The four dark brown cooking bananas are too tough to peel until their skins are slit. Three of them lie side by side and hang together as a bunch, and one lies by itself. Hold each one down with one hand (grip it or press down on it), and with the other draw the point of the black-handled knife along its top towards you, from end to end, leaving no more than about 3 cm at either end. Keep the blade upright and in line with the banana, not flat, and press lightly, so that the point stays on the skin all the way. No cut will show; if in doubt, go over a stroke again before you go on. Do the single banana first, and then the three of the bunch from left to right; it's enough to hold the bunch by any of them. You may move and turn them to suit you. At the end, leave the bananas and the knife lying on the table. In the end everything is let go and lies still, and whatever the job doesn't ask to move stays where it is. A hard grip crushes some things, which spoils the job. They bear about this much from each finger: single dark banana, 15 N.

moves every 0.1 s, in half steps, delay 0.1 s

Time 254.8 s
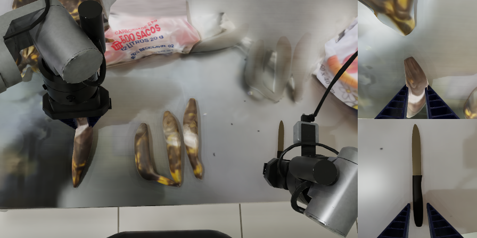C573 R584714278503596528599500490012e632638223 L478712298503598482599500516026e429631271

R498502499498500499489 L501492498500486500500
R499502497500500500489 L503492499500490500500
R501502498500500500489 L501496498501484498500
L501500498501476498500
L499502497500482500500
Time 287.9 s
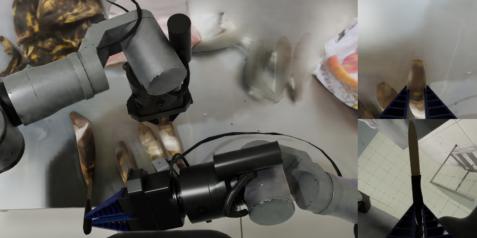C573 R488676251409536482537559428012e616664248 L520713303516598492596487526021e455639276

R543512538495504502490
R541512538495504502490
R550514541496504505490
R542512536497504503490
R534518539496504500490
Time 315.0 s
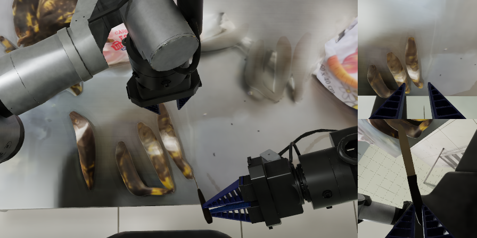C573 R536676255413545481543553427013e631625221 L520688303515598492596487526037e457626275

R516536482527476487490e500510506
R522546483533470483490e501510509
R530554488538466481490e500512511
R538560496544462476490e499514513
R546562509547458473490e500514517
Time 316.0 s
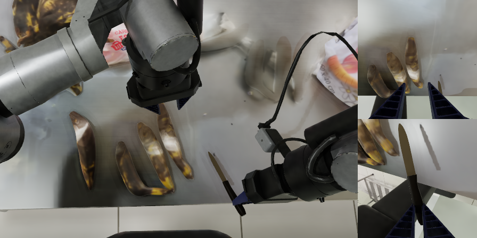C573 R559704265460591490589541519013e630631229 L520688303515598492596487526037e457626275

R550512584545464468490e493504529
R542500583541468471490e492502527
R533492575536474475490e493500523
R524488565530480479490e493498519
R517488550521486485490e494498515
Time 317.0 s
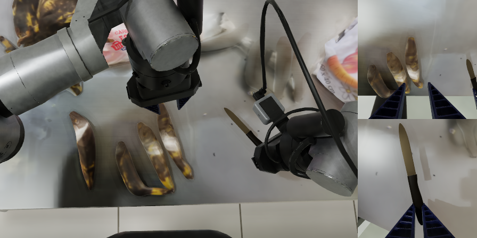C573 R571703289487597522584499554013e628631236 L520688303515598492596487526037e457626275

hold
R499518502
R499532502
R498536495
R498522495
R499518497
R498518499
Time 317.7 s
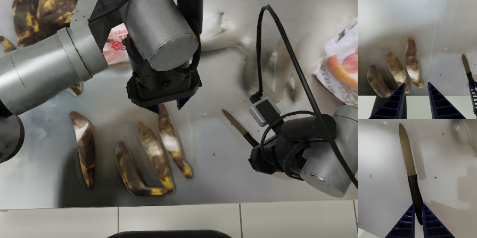C573 R571709289487597522584499554013e628634236 L520688303515598492596487526037e457626275

R499518497
R499516497
R499514497
R499512497
R500512500
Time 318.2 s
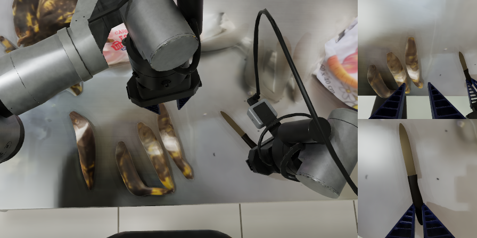C573 R571712289487597522584499554013e628636237 L520688303515598492596487526037e457626275

R498512499
R499510497
R499506497
hold
hold
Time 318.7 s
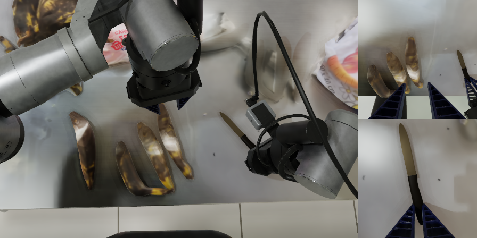C573 R571714289487597522584499554013e628637237 L520688303515598492596487526037e457626275

hold
R500502500497500501539
R500502500497500501539
R502500501500500500530
R500500500500500500511
hold
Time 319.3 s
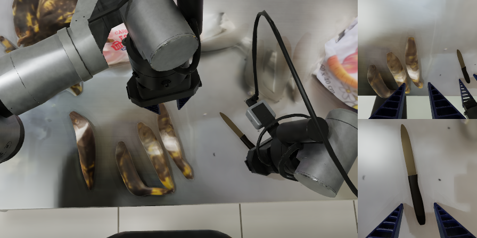C573 R571714289487597521584500554050e628637237 L520688303515598492596487526037e457626275

hold
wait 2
R500470500
R500440500
R502422507
R500424504
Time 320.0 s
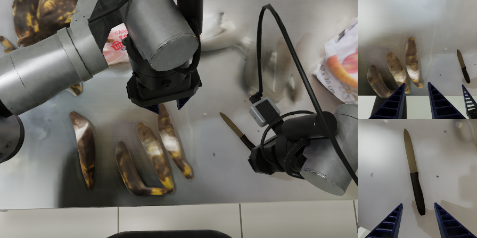C573 R571705288486597520584501554050e628633237 L520688303515598492596487526037e457626275

R502424507
R502424507
R500454506
R500484504
hold
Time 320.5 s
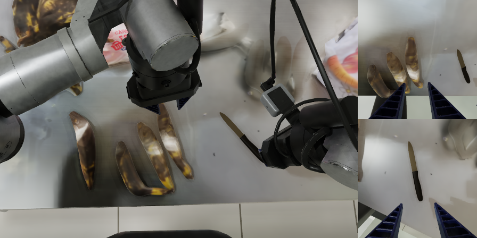C573 R571692289486597521584500554050e628627236 L520688303515598492596487526037e457626275

hold
hold
hold
hold
hold
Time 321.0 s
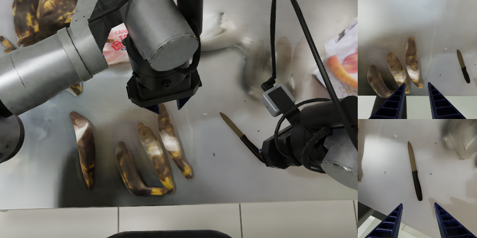C573 R571692289486597521584500554050e628627236 L520688303515598492596487526037e457626275

hold
hold
hold
hold
hold
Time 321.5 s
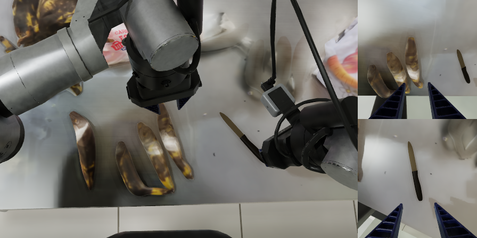C573 R571692289486597521584500554050e628627236 L520688303515598492596487526037e457626275

hold
hold
hold
hold
hold
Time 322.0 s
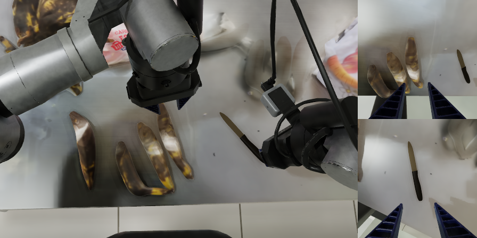C573 R571692289486597521584500554050e628627236 L520688303515598492596487526037e457626275

done
